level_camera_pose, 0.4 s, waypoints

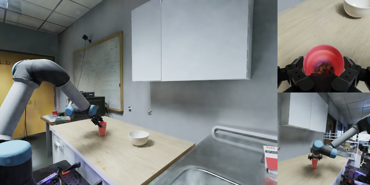R -301 331 1108, 71 70 0, 0 0 -100, 85. Camera 579, 0 5 100, 100 0 0
R425583527571570500500500400085

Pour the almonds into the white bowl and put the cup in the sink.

R425583527571571500500500400081
